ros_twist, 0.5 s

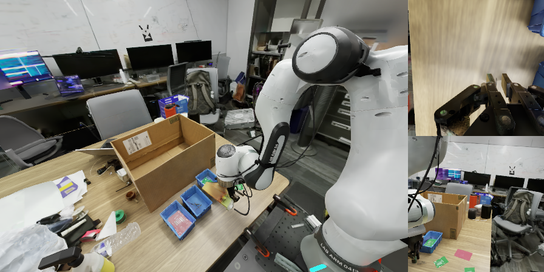R 381 74 21, -2 -3 -100, 99 15 -2, 14. Camera 99 395 738, 65 -47 -59, -62 -79 -5

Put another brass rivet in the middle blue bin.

twist: {linear: {x: 0.000, y: 0.000, z: -0.005}, angular: {x: 0.00, y: 0.01, z: 0.00}}
gripper: {position: 0.015}
